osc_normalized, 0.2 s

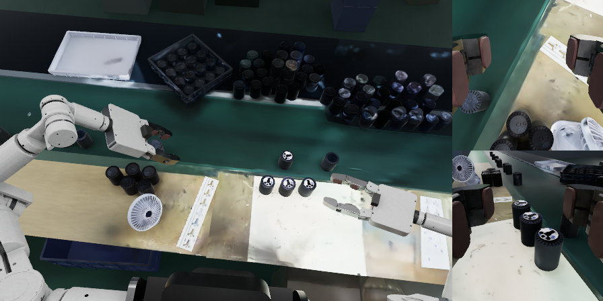R 484 -376 193, 35 91 -19, 93 -37 -4, 93. L 571 234 263, 24 -52 -82, -93 -38 -3, 102. Camera 19 -8 1278, 48 3 -88, 8 -100 1

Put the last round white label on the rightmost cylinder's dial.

[-0.006, -0.014, 0.010, -0.007, 0.002, -0.001, -0.77, 0.000, 0.000, 0.000, 0.000, 0.000, 0.000, -0.97]
